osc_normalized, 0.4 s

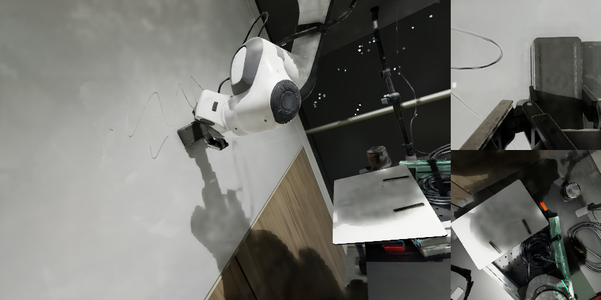R 656 119 404, 92 -38 1, 1 0 -100, 49. Camera 218 609 435, 60 -78 -18, -76 -49 -42

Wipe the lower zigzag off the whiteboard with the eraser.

[0.003, 0.419, 0.002, 0.000, 0.000, 0.000, 0.81]
